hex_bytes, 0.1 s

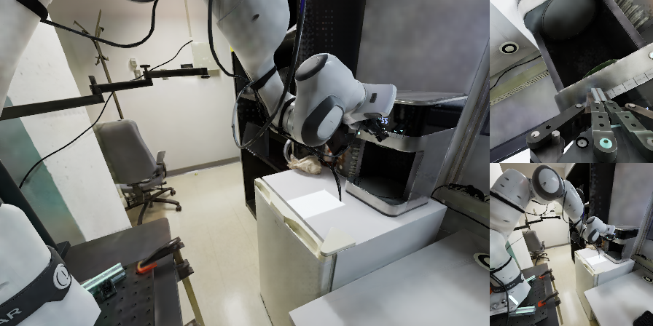R 382 195 556, 74 57 35, -11 -41 91, 1. Camera 463, -3 42 91, 100 7 0

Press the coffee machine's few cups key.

7F6807812800800800FEB
